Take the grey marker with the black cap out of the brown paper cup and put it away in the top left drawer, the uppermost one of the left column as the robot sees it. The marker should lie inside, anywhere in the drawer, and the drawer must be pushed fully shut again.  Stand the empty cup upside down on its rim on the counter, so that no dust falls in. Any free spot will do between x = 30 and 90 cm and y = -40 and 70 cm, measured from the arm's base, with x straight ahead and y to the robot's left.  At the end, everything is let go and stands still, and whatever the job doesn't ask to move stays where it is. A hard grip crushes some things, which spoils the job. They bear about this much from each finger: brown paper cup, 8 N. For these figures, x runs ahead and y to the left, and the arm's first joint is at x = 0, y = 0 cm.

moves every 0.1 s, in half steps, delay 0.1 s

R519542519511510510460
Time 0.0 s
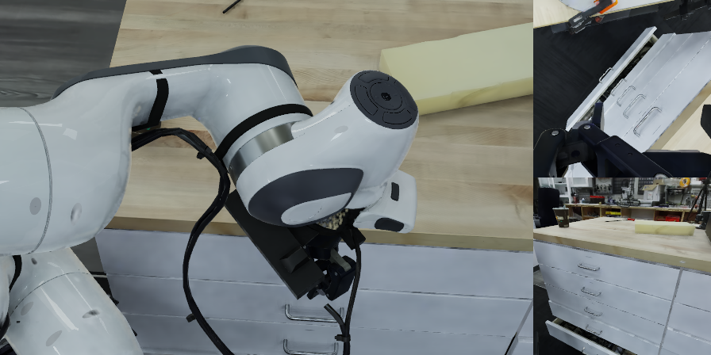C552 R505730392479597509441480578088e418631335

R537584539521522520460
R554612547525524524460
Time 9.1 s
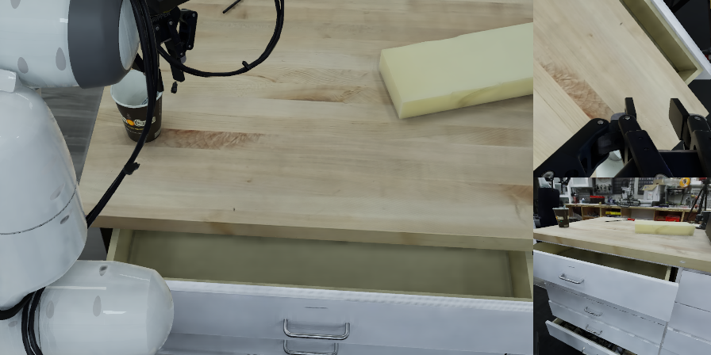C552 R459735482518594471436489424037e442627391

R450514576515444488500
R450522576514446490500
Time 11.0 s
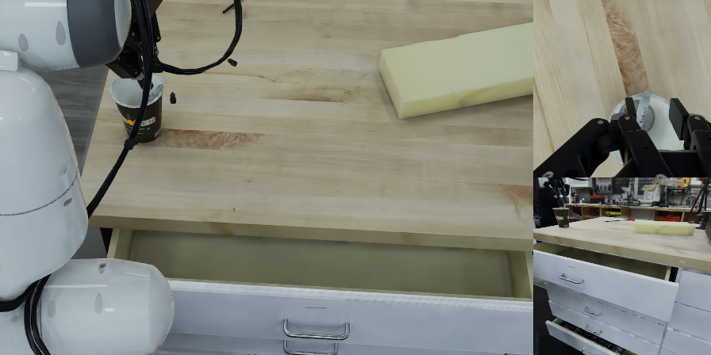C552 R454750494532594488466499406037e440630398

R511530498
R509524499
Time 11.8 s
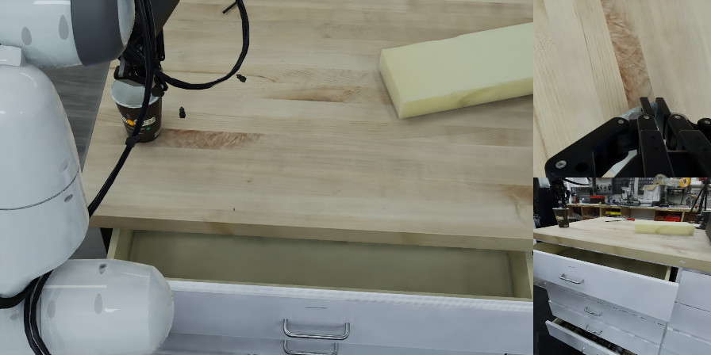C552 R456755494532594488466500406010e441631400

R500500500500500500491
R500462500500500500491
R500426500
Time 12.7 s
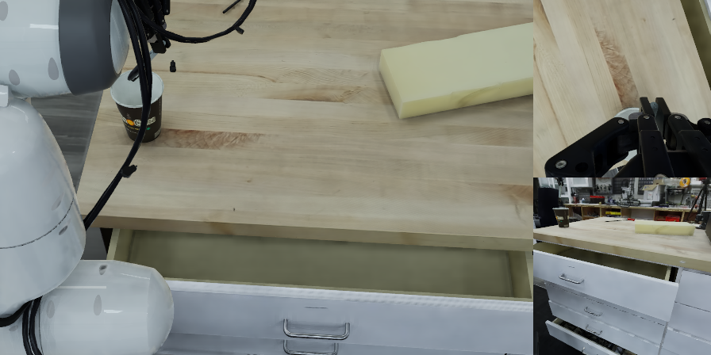C552 R461726488525596486454499411010e442625384

R570504404506548525491
R571508402508550526491
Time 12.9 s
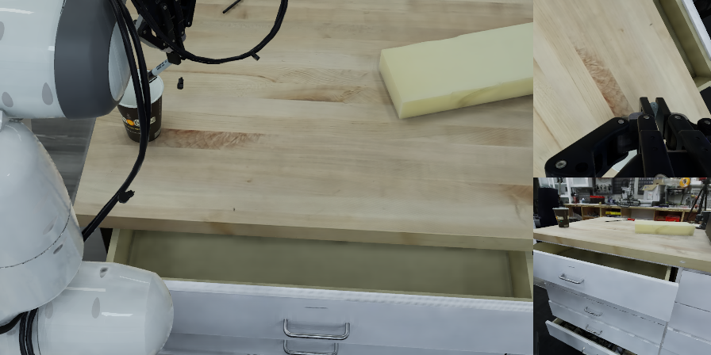C552 R468725478514598484439496421010e444624377

R571518402510550525491
R569526406511550523491
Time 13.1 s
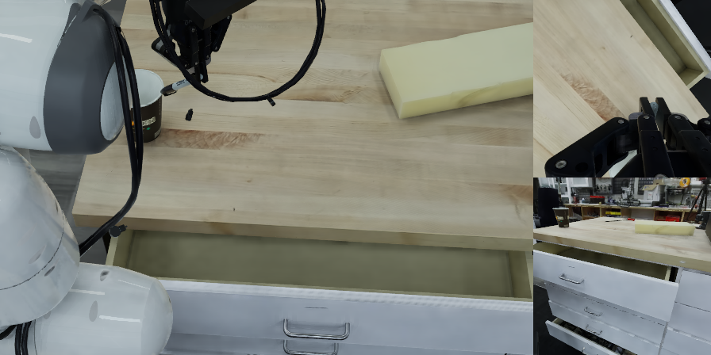C552 R479726465499599486422490438010e445623367

R566542409512546519491
R566550415515544518491
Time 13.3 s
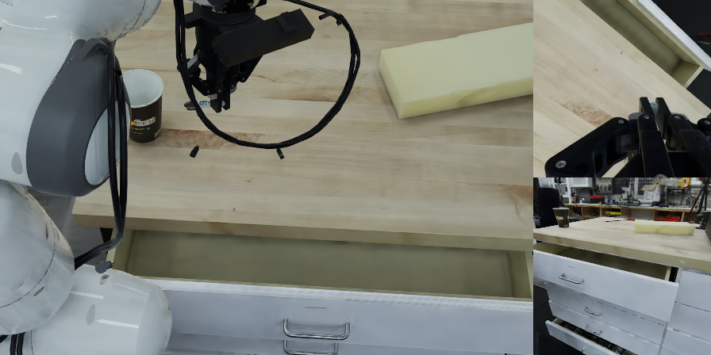C552 R486730455489599491413486453010e446623360

R563562418517542517491
R563568418518542515491
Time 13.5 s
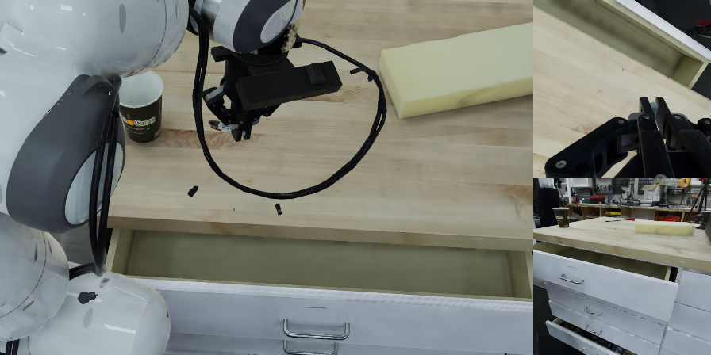C552 R492735448483599497408483464010e446623356

R562570422517540512491
R562570422517538512491
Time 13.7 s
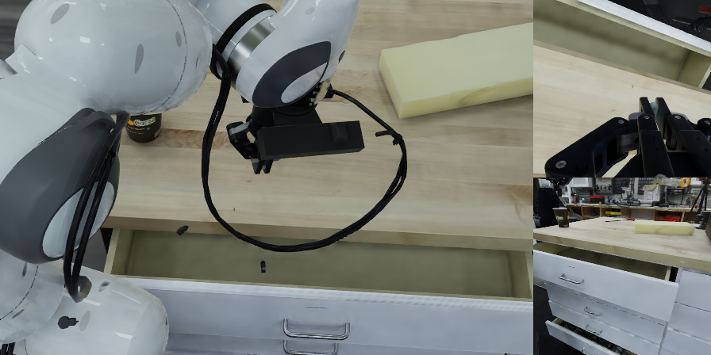C552 R499742439478597506404480478010e446623353

R563572425516534510491
R565578425514532509491
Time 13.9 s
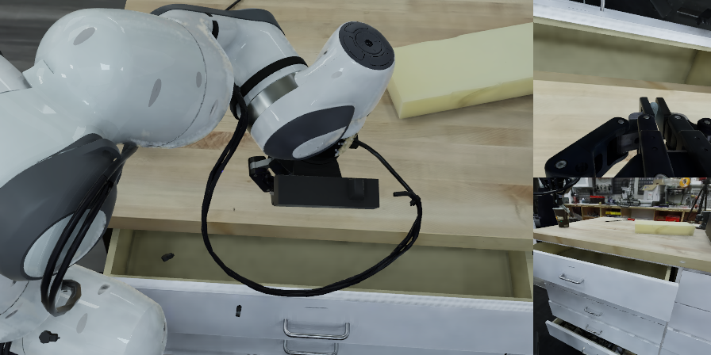C552 R505750430475596515403477491010e448623352

R561584430513526507491
R563586431511522504491
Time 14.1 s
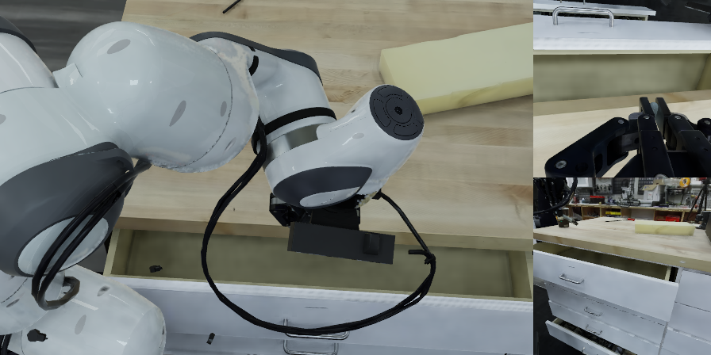C552 R513761420474594524404473503010e452623357

R537550462506512502491
R511512498
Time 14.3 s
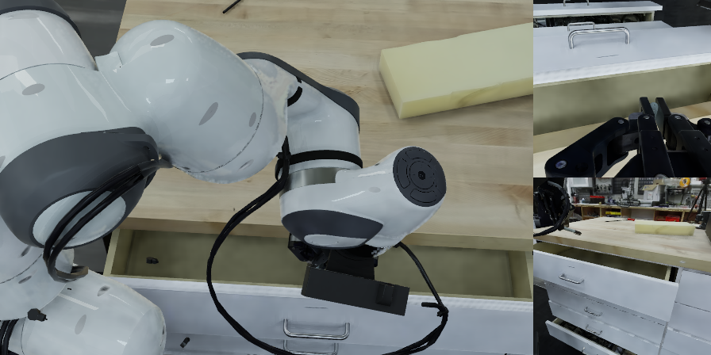C552 R517767414475593527404472507010e456624361

R498490516
hold
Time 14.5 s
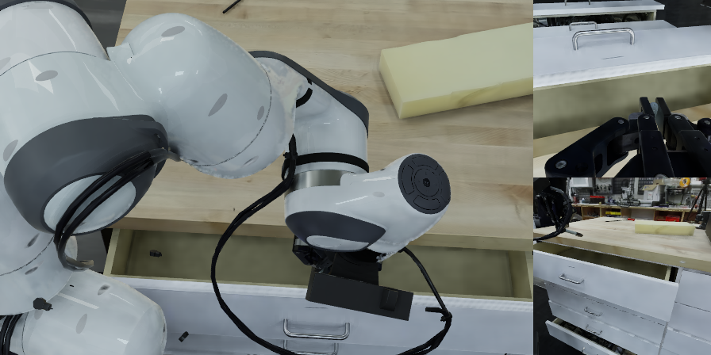C552 R518767416475593528404472507010e457624363

R499500496
hold
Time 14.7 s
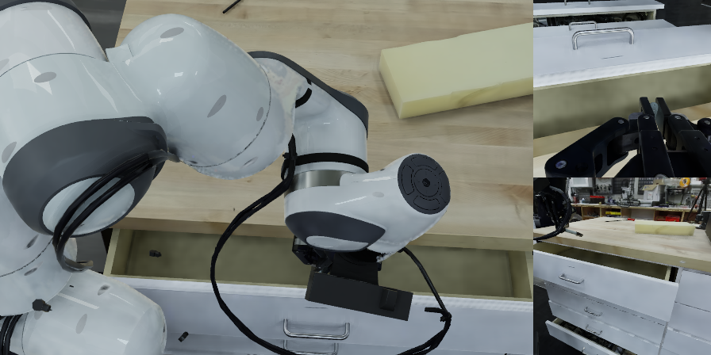C552 R518767415475593528404472507010e457624363

hold
hold
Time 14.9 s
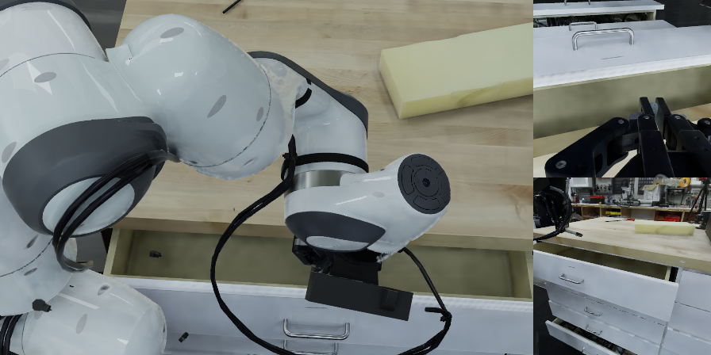C552 R518767415475593528404472507010e457624364

R501540498
R501582496
R504602508
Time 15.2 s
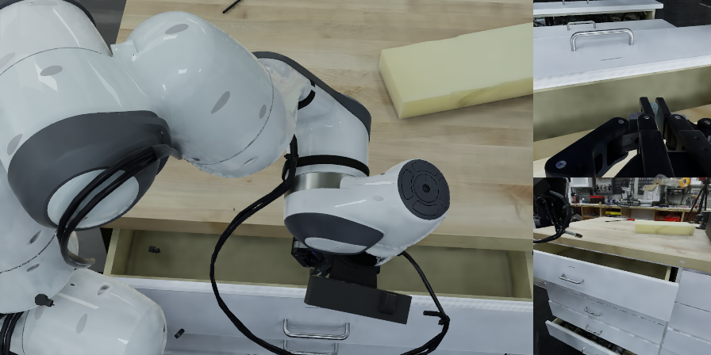C552 R517774414474592528405471507010e460626372

R507584528
R509560546
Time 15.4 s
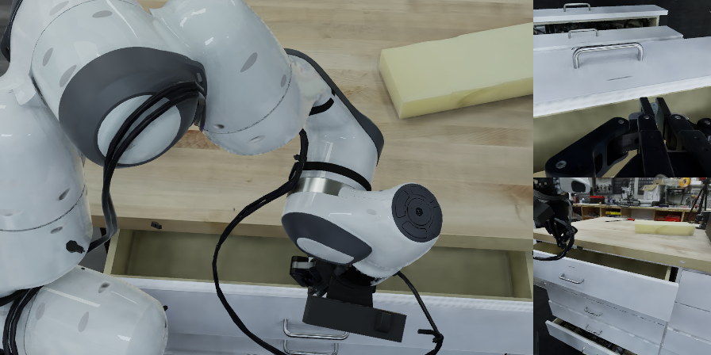C552 R517782416474593527404472507010e464628383

R508556543
R508548556
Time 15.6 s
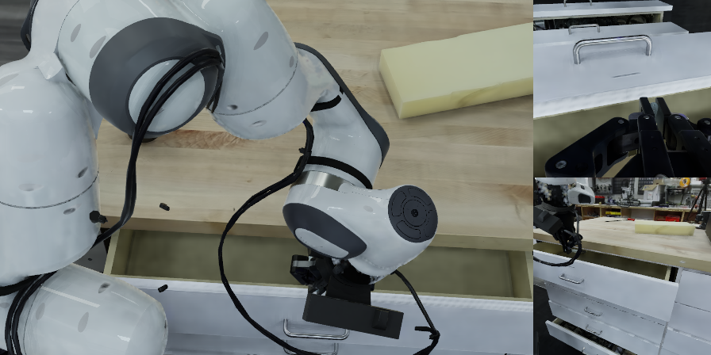C552 R518788420475593527404472507010e466632392

R508544562
R507542558
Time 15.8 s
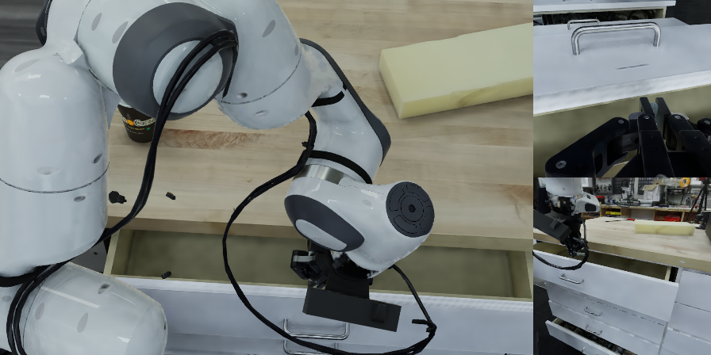C552 R518794428475593527404472507010e469637400

R508546549
R508548539
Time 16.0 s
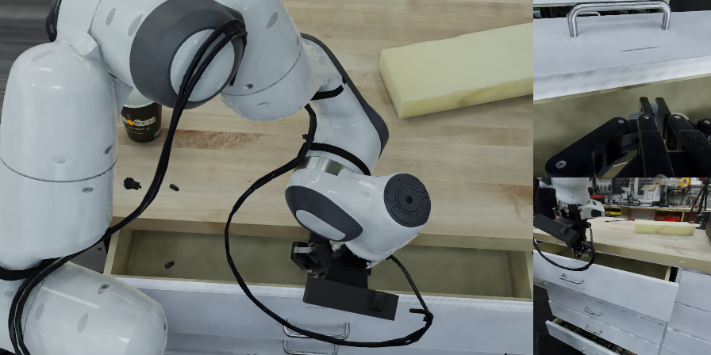C552 R518798433474593527404472507010e470641405

R508550532
R505550521
